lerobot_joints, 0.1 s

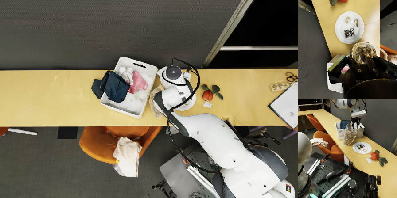R joints 33 38 -34 -95 17 131 -53, 705 27 220, 9 -10 -99, -73 67 -14, 40. Camera 455 310 1182, 26 -15 -95, -51 -86 -1
{"j1.pos": 32.6, "j2.pos": 37.5, "j3.pos": -34.3, "j4.pos": -94.6, "j5.pos": 17.4, "j6.pos": 130.7, "j7.pos": -52.9, "grip.pos": 45}

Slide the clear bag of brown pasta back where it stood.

{"j1.pos": 31.3, "j2.pos": 38.4, "j3.pos": -33.2, "j4.pos": -93.3, "j5.pos": 18.7, "j6.pos": 130.4, "j7.pos": -54.1, "grip.pos": 46}
